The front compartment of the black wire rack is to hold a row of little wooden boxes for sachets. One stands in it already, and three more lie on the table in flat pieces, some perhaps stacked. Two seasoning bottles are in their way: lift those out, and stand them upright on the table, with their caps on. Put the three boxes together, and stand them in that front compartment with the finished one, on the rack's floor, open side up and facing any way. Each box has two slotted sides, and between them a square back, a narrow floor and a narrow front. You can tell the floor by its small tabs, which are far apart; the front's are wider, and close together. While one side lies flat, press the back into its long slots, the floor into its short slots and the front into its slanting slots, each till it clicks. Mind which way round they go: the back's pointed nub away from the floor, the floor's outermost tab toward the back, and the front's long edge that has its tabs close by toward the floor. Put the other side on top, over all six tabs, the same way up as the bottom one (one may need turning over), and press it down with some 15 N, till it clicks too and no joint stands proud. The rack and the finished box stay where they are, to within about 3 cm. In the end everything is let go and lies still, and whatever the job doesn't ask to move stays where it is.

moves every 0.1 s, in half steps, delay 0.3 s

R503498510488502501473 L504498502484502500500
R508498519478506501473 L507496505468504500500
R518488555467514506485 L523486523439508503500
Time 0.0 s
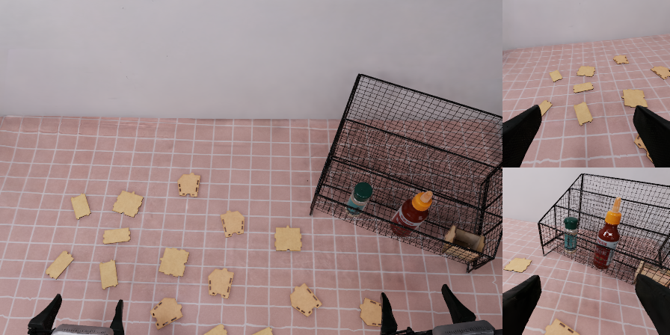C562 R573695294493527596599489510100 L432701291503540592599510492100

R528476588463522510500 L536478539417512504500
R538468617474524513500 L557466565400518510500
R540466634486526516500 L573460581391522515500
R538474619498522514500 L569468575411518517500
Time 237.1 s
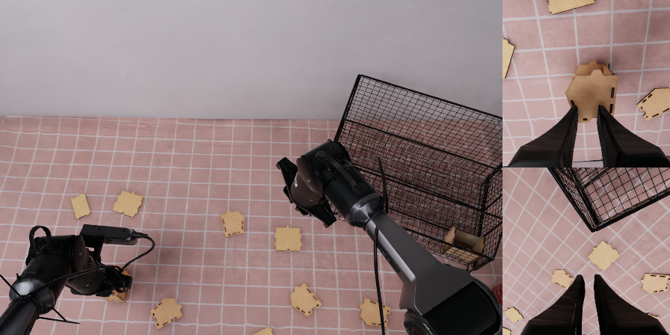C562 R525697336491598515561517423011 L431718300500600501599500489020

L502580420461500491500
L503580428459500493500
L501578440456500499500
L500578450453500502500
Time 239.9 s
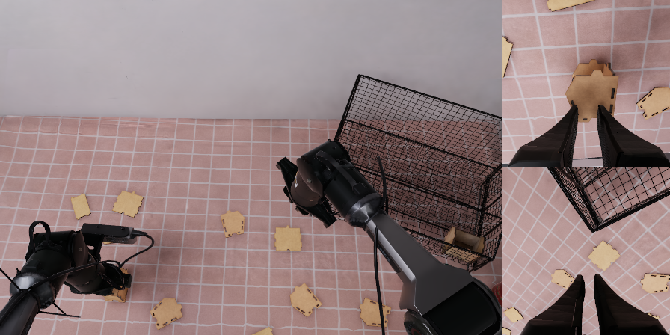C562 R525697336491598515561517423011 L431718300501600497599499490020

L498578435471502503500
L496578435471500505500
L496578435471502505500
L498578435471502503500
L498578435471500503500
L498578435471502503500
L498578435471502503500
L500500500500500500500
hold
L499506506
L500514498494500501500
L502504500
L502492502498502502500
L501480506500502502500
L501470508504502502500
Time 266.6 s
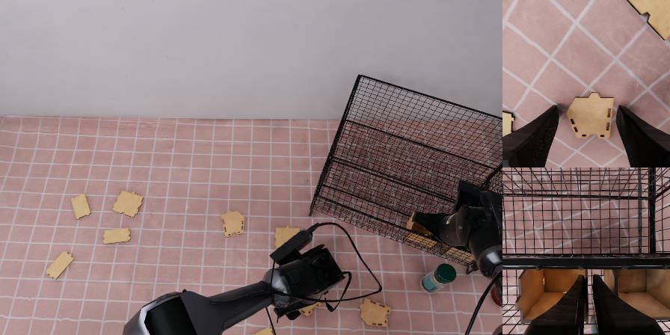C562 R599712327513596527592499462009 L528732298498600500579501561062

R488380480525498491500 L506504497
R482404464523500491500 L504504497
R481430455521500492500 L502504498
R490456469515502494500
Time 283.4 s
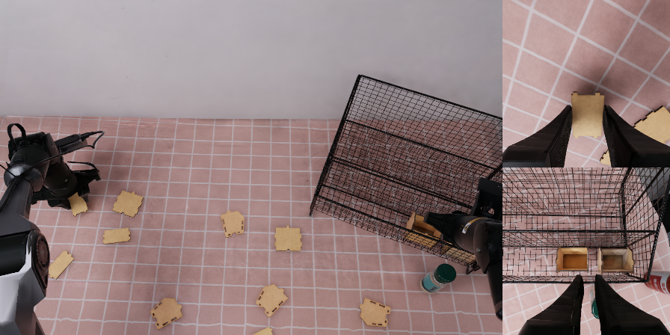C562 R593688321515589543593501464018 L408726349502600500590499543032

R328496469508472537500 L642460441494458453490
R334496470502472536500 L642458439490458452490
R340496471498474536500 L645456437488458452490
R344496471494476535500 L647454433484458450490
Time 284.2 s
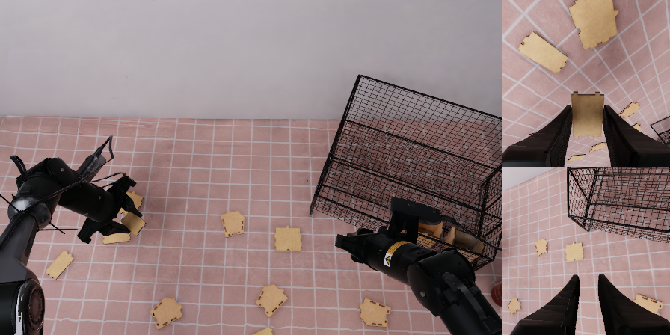C562 R541685313470584545592538492020 L448711330545589504554469578032

R328494471476486529500 L637454436471474454490
R360498477479490524500 L637454436467478456490
R392500481482494518500 L639452432463480455490
R439502489489498509500 L618460442464486463490
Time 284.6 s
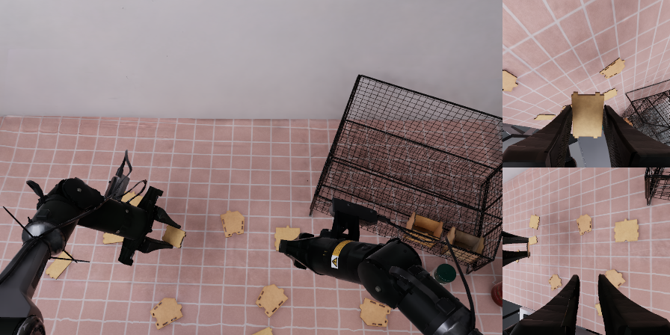C562 R517684309453582534586551497020 L468704321563578503535468588032

R472504497496500503500 L594466453469488470490
R490504499 L556482471480492481490
R496506502 L528492483487496490490
R498506500 L511500491493498495490
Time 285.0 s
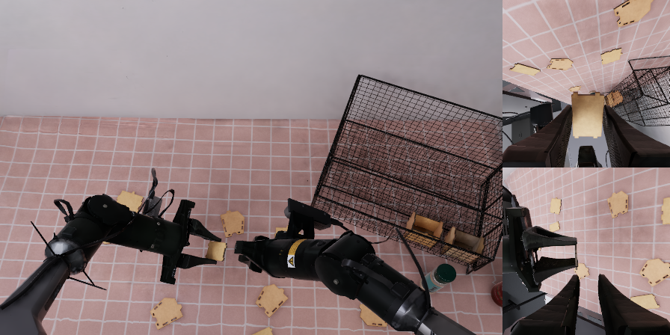C562 R500684306444579525581559495020 L490696311578562497520479596032

R498506500 L507502495494498497490
R498506500 L507502495
L507502495
L507504495
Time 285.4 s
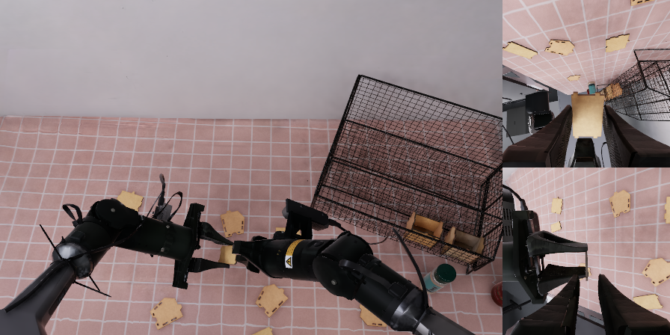C562 R500684306444579525581559495020 L492694310580559497517482597032

L504504497
L502504498
hold
hold
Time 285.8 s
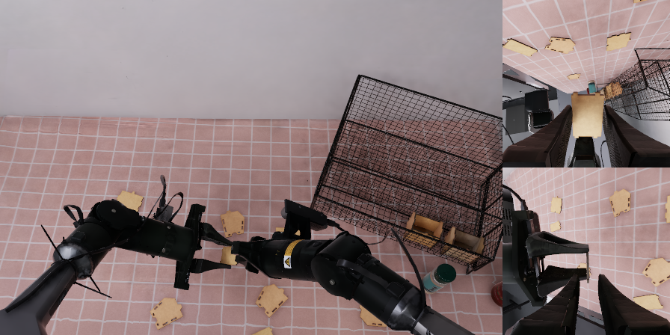C562 R500684306444579525581559495020 L493694309581558497517483597032

R496508503
R491516505
R483528510
R476538511
R479538510
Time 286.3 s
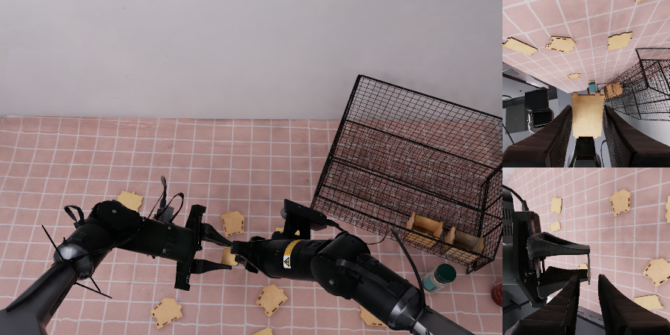C562 R499685307444579525581559495020 L493694309581558496516483597032

R483532506
R492520501
R498510498
R500506496
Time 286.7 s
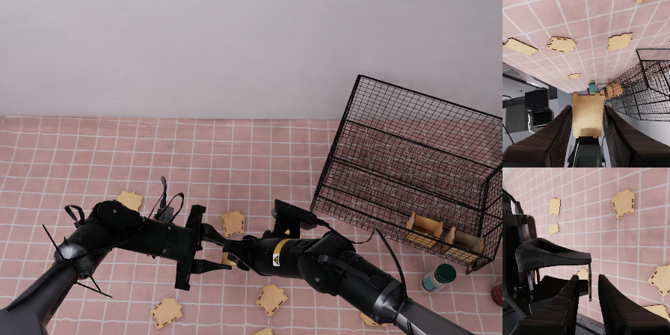C562 R495690309444579526581558495020 L493695309581558496516483597032

R500506496
R502506496
R502506496
R502504496498498498480
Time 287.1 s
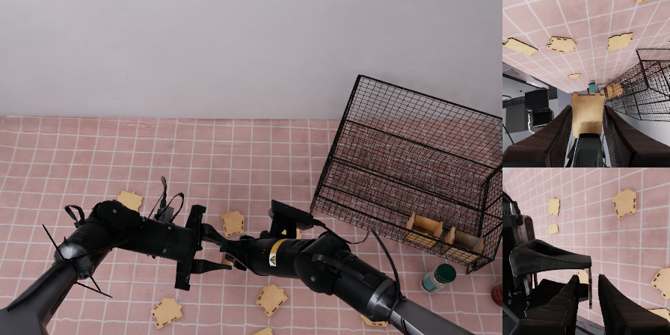C562 R495691309444579526581559495020 L493695309581558496516483597032

R500502498500498500480
R500502500500498500492
R500502500
hold
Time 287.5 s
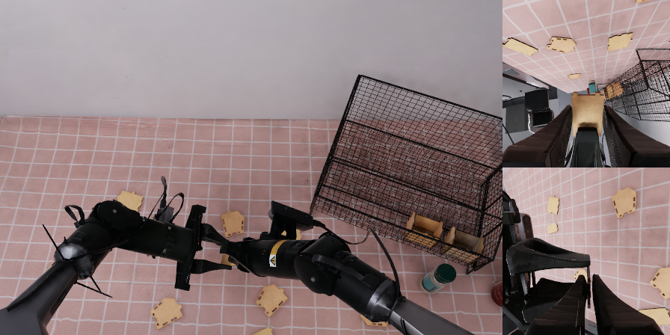C562 R495691309444579525581558496002 L493695309581558496516483597032

hold
hold
hold
hold
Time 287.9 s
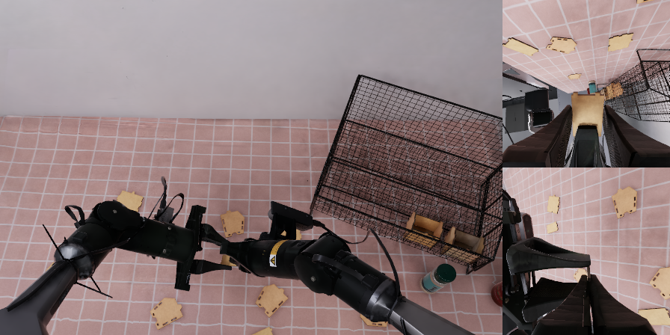C562 R495692308444579525581558496002 L493695309581558496516484597032

hold
L500498500500500500520
L500498500500500500520
L500498500500500500514
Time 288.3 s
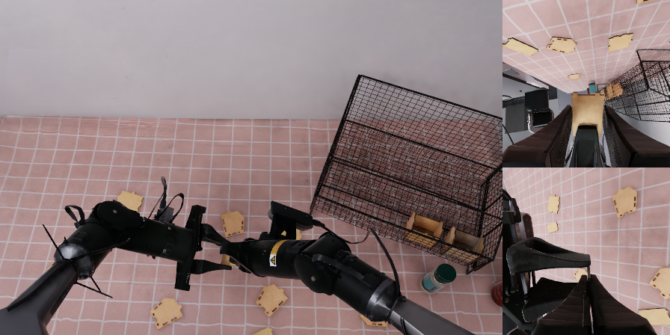C562 R495692309444579525581558496002 L493695309581558496516484597032

hold
hold
hold
hold
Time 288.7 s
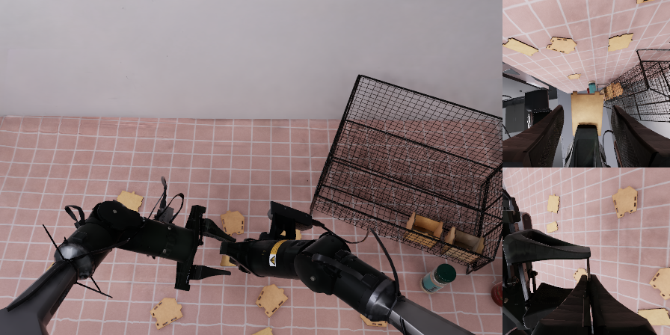C562 R495692308444579525581558496002 L493695309581558496516484597051

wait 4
R509514489502488486499 L486490500
R517530480505474474499 L469480502
R533556464508448453499 L440486515501500510500
R542574453510426437499 L416496528502498520500
R549582445507412426499 L399528552504498537526
R553582446505406424499 L391554569504500549526
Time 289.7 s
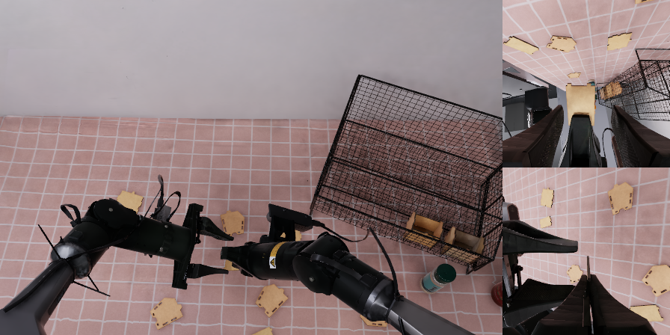C562 R497695306449583521585552502002 L491693309581558496516484597051

R550578454500414432499 L387574581501500557513
R545574461500422437499 L383584585501502559500
R529558477499448460499 L385582585503502559500
R515544490501470478499 L385578585503502557500
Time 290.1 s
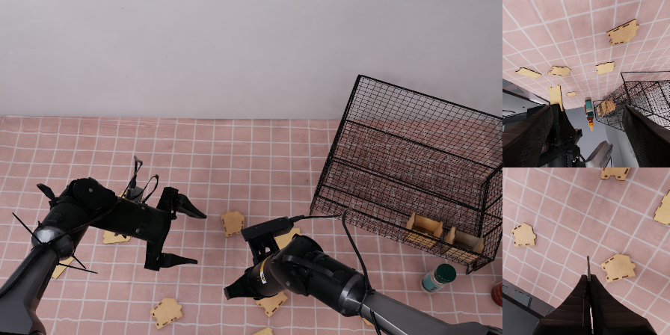C562 R504708298478597505588518544002 L476696319569572498518484597076

R504522498501486492499 L385578587505502557500
R502510500502494496499 L382578590505504559500
R502506502 L378580592507504561500
R502504502 L376578594509506561500
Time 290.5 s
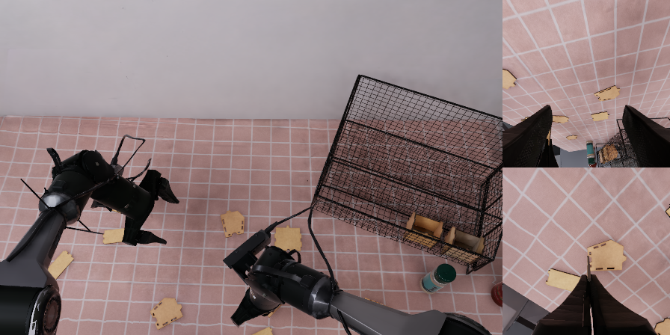C562 R508717293499600499574501567002 L458710333541591497526492596076

R502504502 L396564578508506551500
R502504502 L414552564507506541500
R500504500 L447530540505502525500
L471514523505502513500
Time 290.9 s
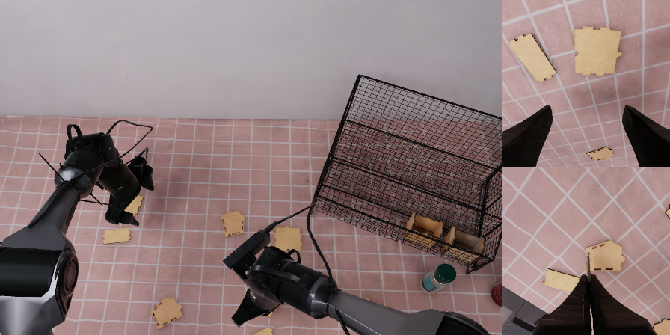C562 R509717294500600500574500568002 L440723347511599498531498595076

L485504510503500506500
L489502507
L489502507
L489502507
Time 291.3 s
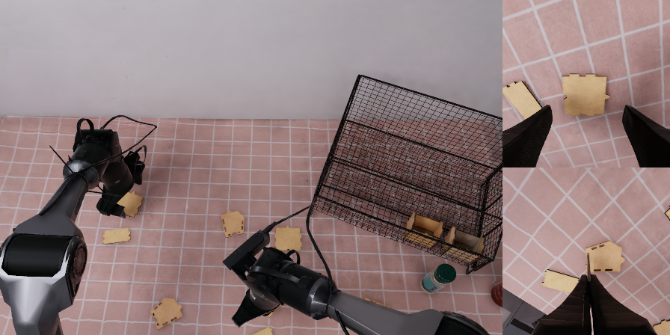C562 R509717294500600501573500568002 L435726351502600499532500595076

L491502505
L494502503
L496502502
hold
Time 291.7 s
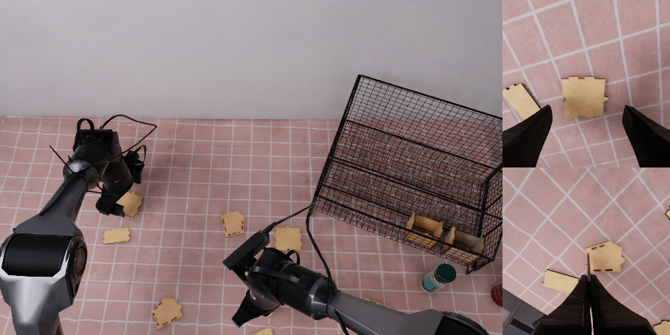C562 R509718294500600501573500568002 L434726352501600500533500594076

hold
hold
hold
R502498500 L498504498
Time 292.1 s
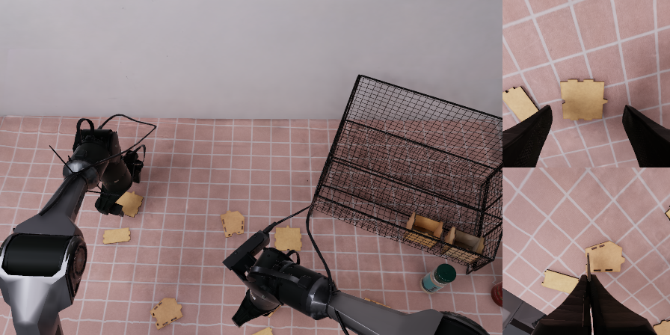C562 R509718294500600501573500568002 L434726352500600501533499595076

R502496502498500502499 L498508498
R503500504 L498518498
R502504504 L499528494496500500500
R502512504 L499534492496500500494
R502518504 L501536492496500500494
R502520504 L501528494
R500518504 L503520494
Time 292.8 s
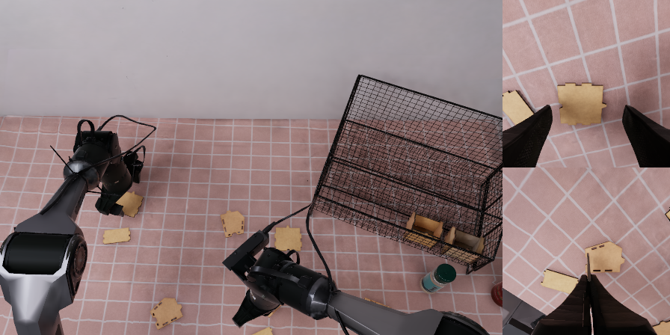C562 R509718294500600501572500569002 L433729353500600501532499595074

R500512504 L503512494
R500508502500500502499 L503508494
R502504502 L503506492
L503504492
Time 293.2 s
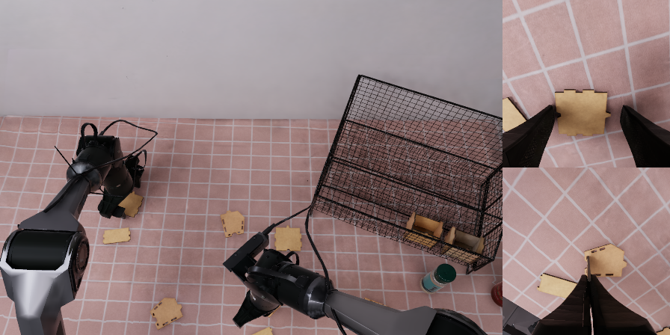C562 R509721294500600501572500569002 L433732353500600501532499595071

L503504492
L503504492
L503504492
L503504494
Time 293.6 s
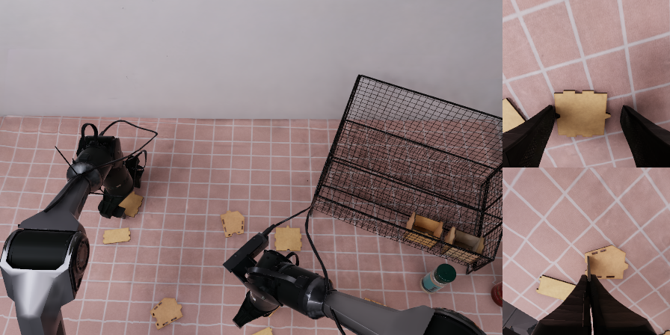C562 R509722294500600501572500570002 L433733353500600501532499595071

L503504494
L503504494
L501504494
L500504496
L500504496
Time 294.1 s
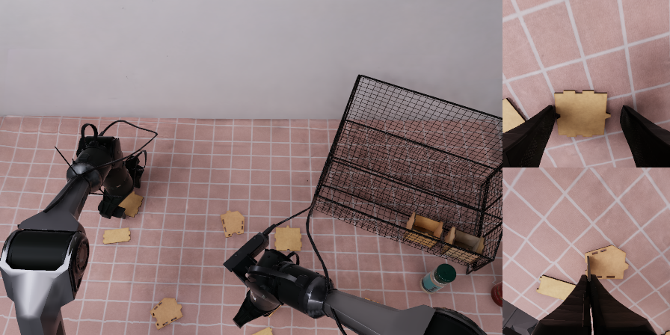C562 R509722294499600500572501569002 L433733353500600501532499595071

L502502498
L502504498
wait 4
R506506499498500496499 L500502498498500500477
R513514495497500494499 L500502498498500500477
R530532486492500485499 L500502502500500500488
R547550478485500478499 L500502502502500500491
R562566469482500470499 L500500502502500500491
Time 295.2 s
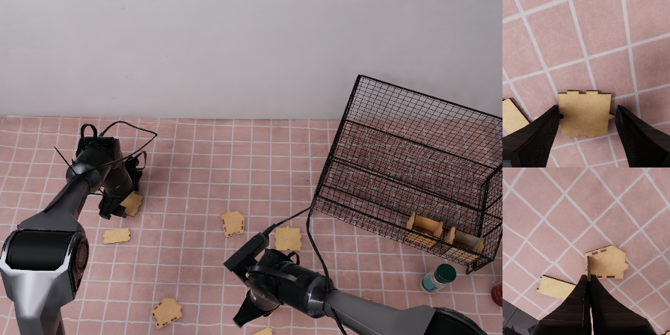C562 R509722294499600500572501569002 L433733352500600500532500595058

R577582461476500463499 L500500502500500500491
R582586458477500461499 L498488500
R588584454477500459499 L498476498
R593586449475500459499 L498468500
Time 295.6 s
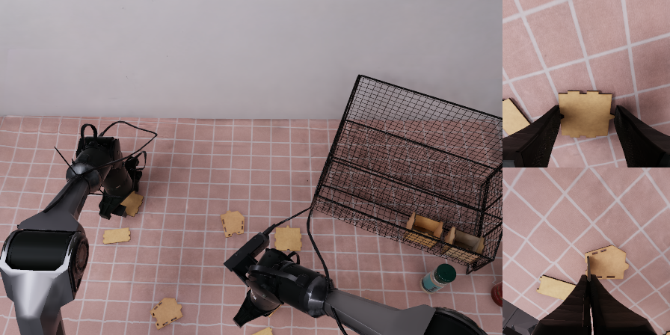C562 R509722294499600500572501569002 L433733352500600500532500595058

R595588445475500459499 L500460500
R595590447473500456499 L500460502
R595592449471500454499 L501462508
R593592451471500454499 L500464514508500501490
R590594453469500454499 L500464516508500501490
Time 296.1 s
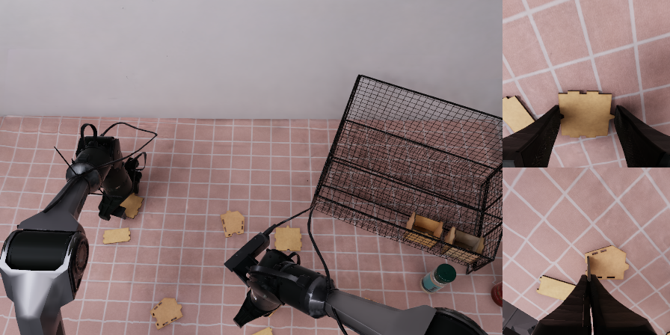C562 R509722294498600500572501569002 L433732350500600497532503595058

R577584459473500458499 L500464516508500501490
R567574466476500463499 L500468514508500501490
R535536480488500482499 L501480510506500501490
R502496496500500500499 L499492506
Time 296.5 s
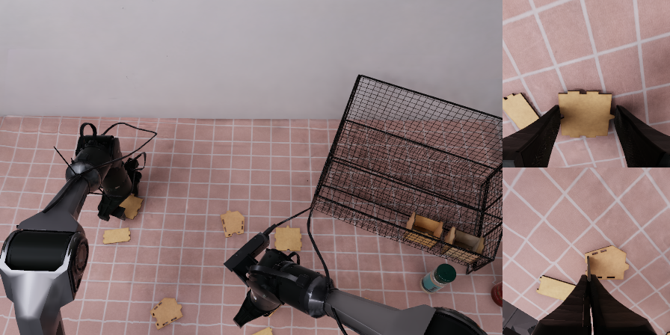C562 R509722294499600499572501569002 L433730350500600497532503595058

R498490500502500502499
R494488499502498504499
R498492496
R500494496
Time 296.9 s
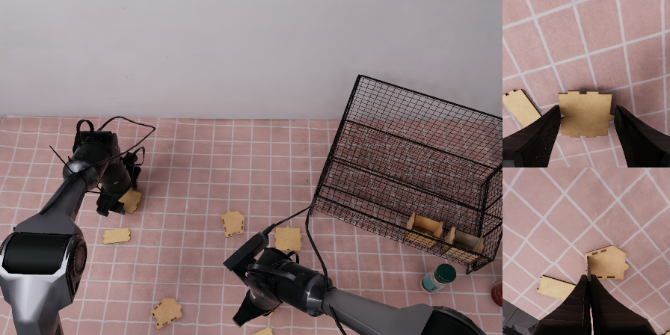C562 R509722294499600499572501569002 L433728352500600500532500595058

R498496496
R498496496
R498496496
R498496496
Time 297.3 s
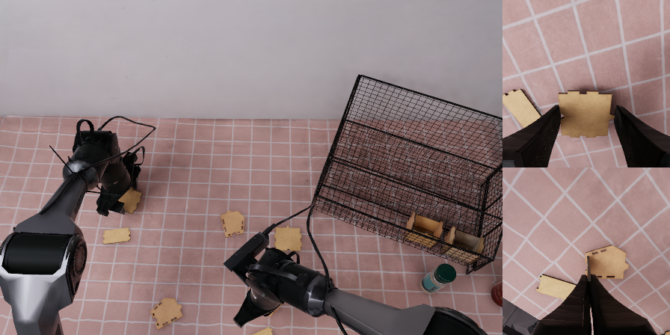C562 R509722294499600499572501570002 L433728352500600500532500595058

R500496496
R500496496
R500496498
R498498500
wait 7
R500494500
R502490500
R500484498
R500478498
R497480496500500498499
R495482493
R497490496
R498494496
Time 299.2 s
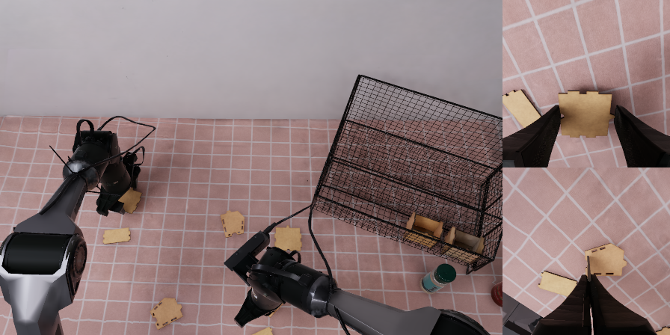C562 R509719294499600500572501570002 L433728352500600500532500595058

R500498498
R498498498
hold
hold
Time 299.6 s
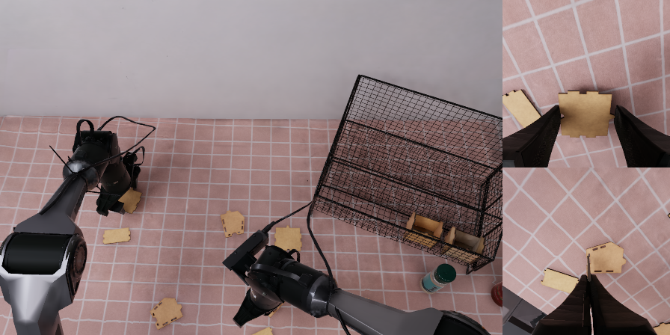C562 R509718294499600499571501570002 L433728352500600500532500595058

hold
hold
hold
hold
R502498502502498500499
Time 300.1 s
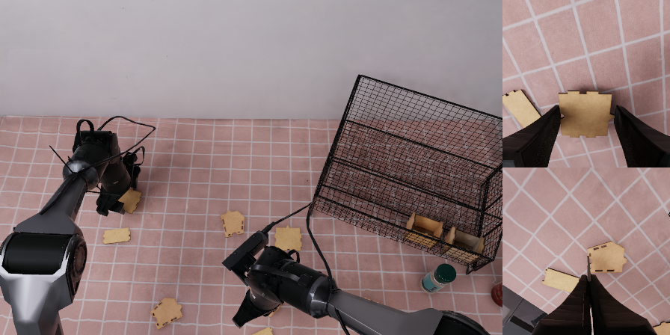C562 R508718293499600499572501570002 L433728352500600500532500595058

R502498504504498502499
R503496506506498503499
R505498509507498505499
R505506507505498505499
R505512509505498505499
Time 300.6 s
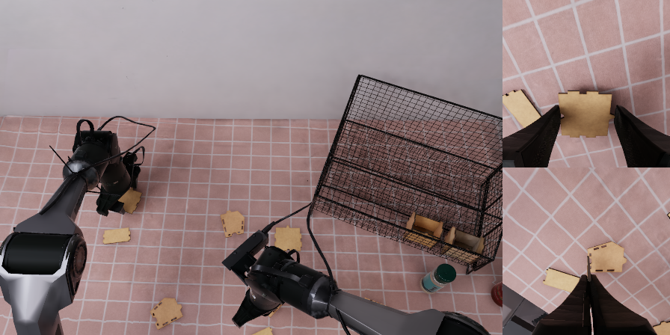C562 R508716293499600500572501570002 L433728352500600500532500595058

R503520506
R502526504
R502526504
R502526504
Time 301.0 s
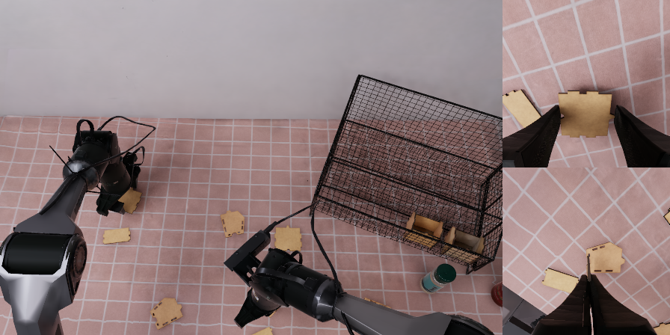C562 R509717294497600502571501570002 L433728352500600500532500595058

R503524504
R503524504
R506522503
R506520503
